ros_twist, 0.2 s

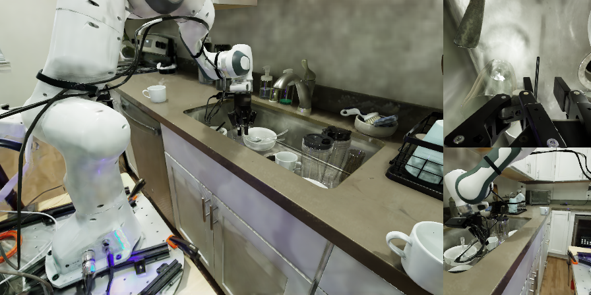R 576 95 -55, -17 -26 -95, 97 -20 -12, 30. Camera -21 -494 349, 55 67 -50, 77 -63 0

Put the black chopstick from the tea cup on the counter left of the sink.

twist: {linear: {x: -0.003, y: -0.010, z: -0.026}, angular: {x: 0.00, y: 0.00, z: 0.00}}
gripper: {position: 0.030}
